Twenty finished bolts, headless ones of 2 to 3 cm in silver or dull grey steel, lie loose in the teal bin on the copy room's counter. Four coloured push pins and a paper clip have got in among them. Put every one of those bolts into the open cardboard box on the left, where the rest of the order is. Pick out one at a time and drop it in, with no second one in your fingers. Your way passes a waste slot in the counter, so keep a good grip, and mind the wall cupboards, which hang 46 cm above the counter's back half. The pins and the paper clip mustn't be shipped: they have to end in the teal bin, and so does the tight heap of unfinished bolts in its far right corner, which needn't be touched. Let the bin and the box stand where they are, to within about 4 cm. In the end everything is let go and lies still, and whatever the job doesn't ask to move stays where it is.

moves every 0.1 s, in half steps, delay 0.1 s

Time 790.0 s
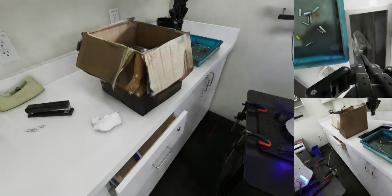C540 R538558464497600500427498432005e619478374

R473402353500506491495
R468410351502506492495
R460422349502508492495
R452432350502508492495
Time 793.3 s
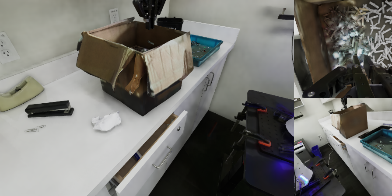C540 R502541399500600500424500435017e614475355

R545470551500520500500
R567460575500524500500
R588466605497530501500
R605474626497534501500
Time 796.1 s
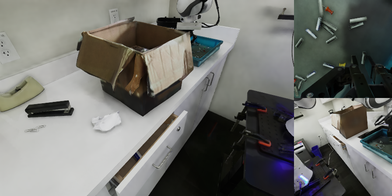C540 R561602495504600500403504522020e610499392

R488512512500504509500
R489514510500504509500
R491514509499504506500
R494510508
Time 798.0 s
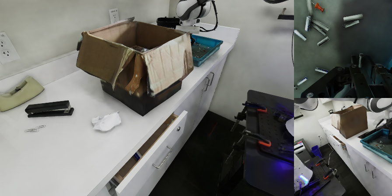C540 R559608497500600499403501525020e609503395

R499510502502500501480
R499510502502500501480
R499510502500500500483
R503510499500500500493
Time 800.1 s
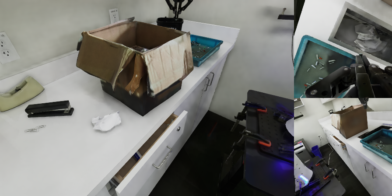C540 R533545450497600500403498524005e620474366

R443442346501500494495
R437456350501500494495
R432468352501500494495
R428488361503500493495
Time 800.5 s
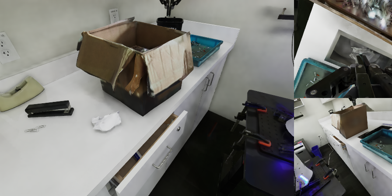C540 R520536426497600499403498524005e621472359

R424504368503500493495
R431522391503502493495
R438534414503502493495
R456536447505502494495
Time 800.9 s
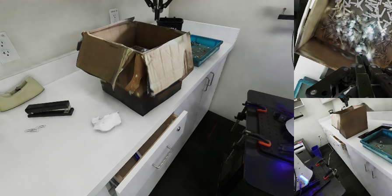C540 R507536404497600498403498524005e618473355

R468532470505500494495
R482520492504500495495
R492508503
R498500508
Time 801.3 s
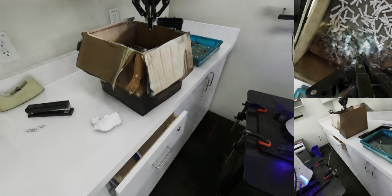C540 R502541397499600498403500524005e614475353

R503498508
R505498509
R506500507
R506500507
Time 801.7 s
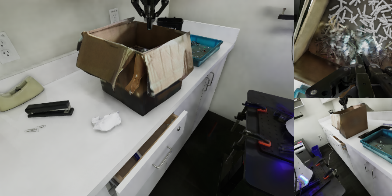C540 R501541397499600498403500524005e613475354

R506500507
R505500504
R504500502
hold
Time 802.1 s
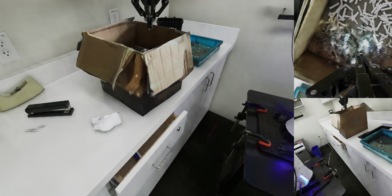C540 R501541398500600499403500524005e613475354

hold
hold
hold
R500500500500500500519
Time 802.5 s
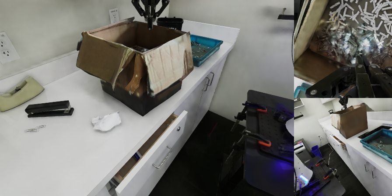C540 R502541398500600499403500524005e613476354

R500500500500500500519
R510492511502488501518
R521484521500474500509
R547470550500456500500
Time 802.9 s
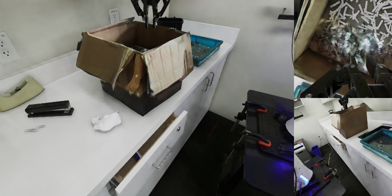C540 R502541399501600500403501523024e613475354

R573460576499446502500
R602458604497436501500
R624464619497430503500
R637484623495422502500
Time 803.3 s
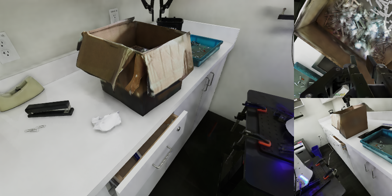C540 R510536412501600502400501499024e616474356

R641502620495418502500
R638522617495412502500
R632536614497410503500
R624548612497406505500
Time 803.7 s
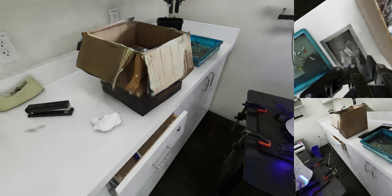C540 R530535434503600500408502461024e624471361

R620556613499404506500
R614566610499404506500
R611572608498404508500
R604580608498404508500
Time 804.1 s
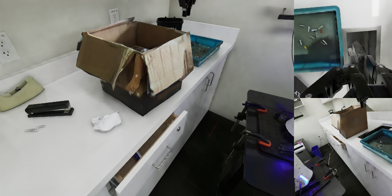C540 R549543454504600500434503425024e628470366

R597588609498406508500
R588600609496408509500
R584610609496412509500
R578618609498416510500
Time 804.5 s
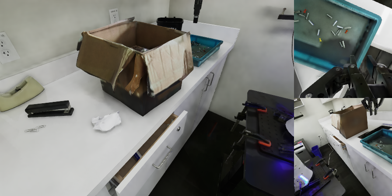C540 R566555472504600500474501403024e629472372

R574624607500420509500
R566634601500426509500
R558640595500430509500
R544640582499436511500
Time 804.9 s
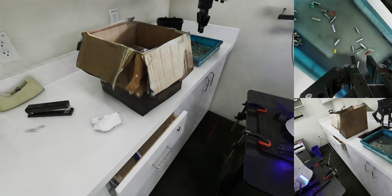C540 R580574488504600500512499401024e627478382

R534638575499442511500
R517622559500460509500
R503606546502476510500
R490578531502488510500
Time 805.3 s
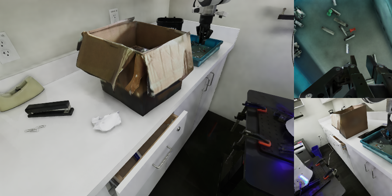C540 R589595497505600498536497407024e624487392

R484554521504492511500
R482528516504494511500
R483508512504496511500
R487498509503496512500
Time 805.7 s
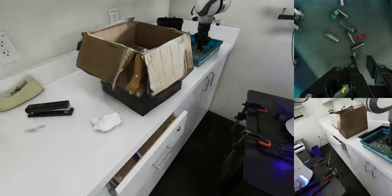C540 R589604499505600499538497408024e623492396

R487496509501496512500
R490498508501496512500
R490498507502496510500
R493500506503498508500
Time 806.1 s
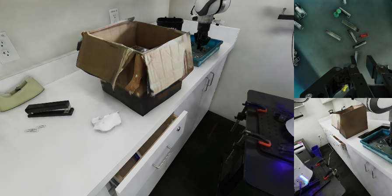C540 R588604500503600499539498408024e623492396

R495500502502498505500
R497500497
R498500495
R501500494
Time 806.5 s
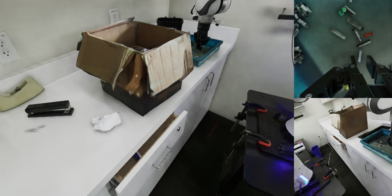C540 R587604501500600500540500408024e623492396

R503500495
R503500495
R503498495
R503498495
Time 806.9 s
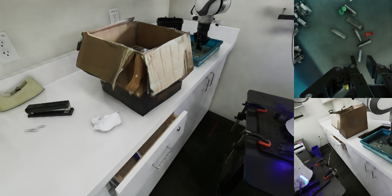C540 R587604501500600500540500408024e623492396

R502496496
R502496496
R502494496
R502496496
R501496498
hold
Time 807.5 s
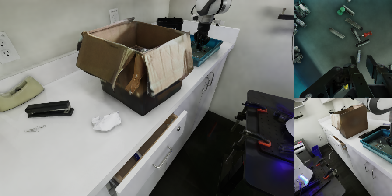C540 R587604501500600500540500408024e624491396

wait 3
R499512502
R498522504
R500526504
R498526508
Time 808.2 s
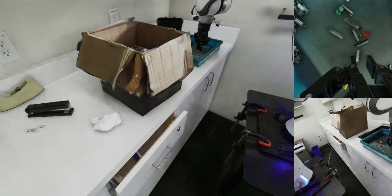C540 R587604500500600500540500408024e624491396

R498526510
R497524512
R497524512
R497524512
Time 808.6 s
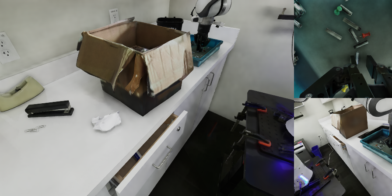C540 R588606500500600500540500408024e623492396

R497522512500500500476
R497522512500500500476
R497520512500500500479
R497516512500500500489
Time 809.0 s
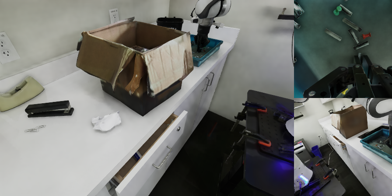C540 R588608500501600500540500408008e623492397

R495516511499500502495
R495516511
R495498511
R493480510
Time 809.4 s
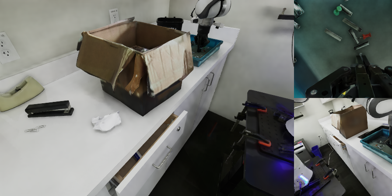C540 R588608500500600500540500408005e623492397

R486438498
R480398486
R465356457
R456328433
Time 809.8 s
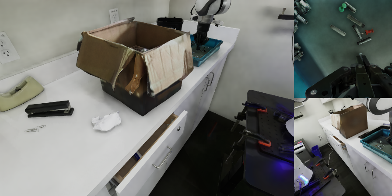C540 R585602500499600500541501409005e624490395

R447320409
R447324396499504493496
R446342383500506491496
R446358374500506491496
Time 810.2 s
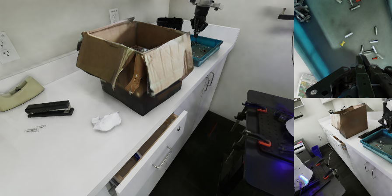C540 R573578491496600500543502410005e626481386

R444372368500508491496
R443382366499508493496
R438390363499508493496
R436396362500508491496
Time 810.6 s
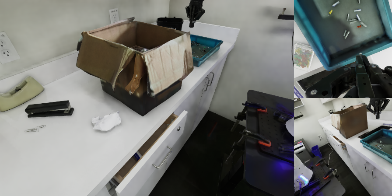C540 R559559473497600499543501410004e628474375

R434406362502508492496
R429412362502508492496
R427420363502508492496
R425426366504508491496
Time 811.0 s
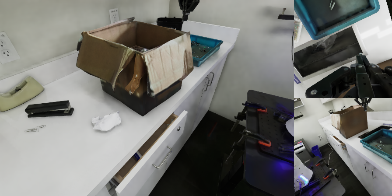C540 R544546452496600498543500410004e630470367

R419436370504508491496
R416442373504508491496
R411456373504508491496
R409466377506508492496
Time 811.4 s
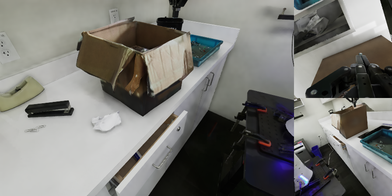C540 R528538429496600497544499410004e628469362

R404486383506510492496
R402502389507510490496
R412518409507510490496
R423528427507510490496
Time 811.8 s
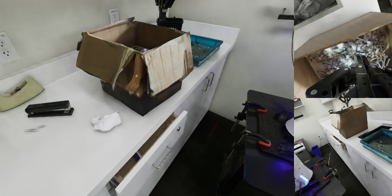C540 R512537407496600497544499410004e623470358

R445526457506510492496
R463520481508510493496
R481508502507510494496
R491496514509508495496
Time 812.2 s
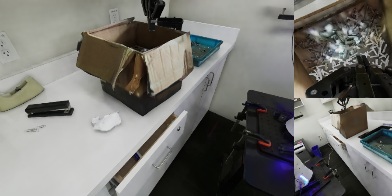C540 R502542397499600496543497410004e617474357

R499490517508508497496
R501488516508508497496
R503488517508508497496
R503490517508508497496
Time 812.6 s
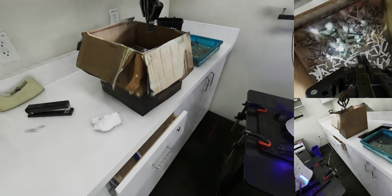C540 R501543397499600497543498410004e616474358

R503492512506506496496
R503494508504504495496
R504498502
hold
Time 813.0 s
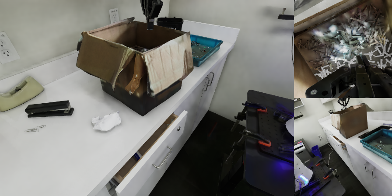C540 R502541399499600500540500409004e615475358

hold
hold
hold
hold
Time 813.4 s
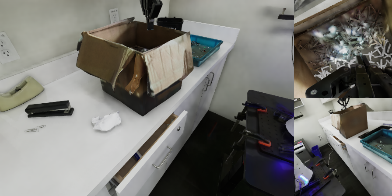C540 R502542398501600500540500408004e615475358

hold
R502498501500500500516
R502498501500500500516
R512492512500512500515
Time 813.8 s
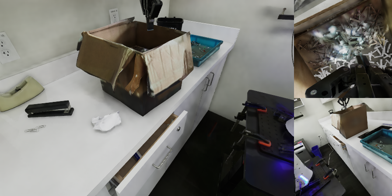C540 R502541398501600500540500408010e615475358

R522484523499524502505
R549472551499536502500
R572460573499542502500
R600460599497550501500
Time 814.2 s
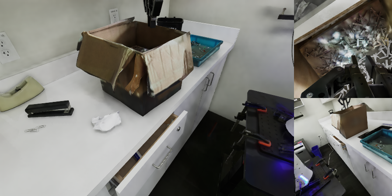C540 R504540404501600501529501404020e616475358

R620466613497556503500
R632484620497562503500
R637500618497564503500
R632516614494568504500
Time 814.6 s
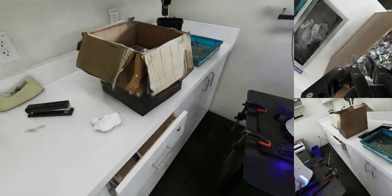C540 R520534424502600502500502400020e622472361

R627528611496570505500
R618538612497574507500
R612546611496576509500
R607554611498576510500
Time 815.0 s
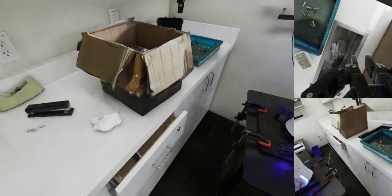C540 R539537446504600502465503407020e627470365

R605560612498578510500
R597568613498578510500
R592576615498578510500
R587588617498578510500
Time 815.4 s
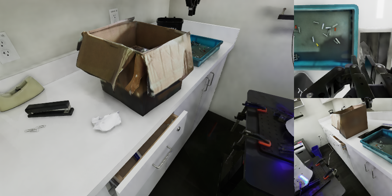C540 R557544465504600501431504428020e629471369

R583594620498576508500
R581602621500574509500
R578606622501572507500
R572610621501568507500
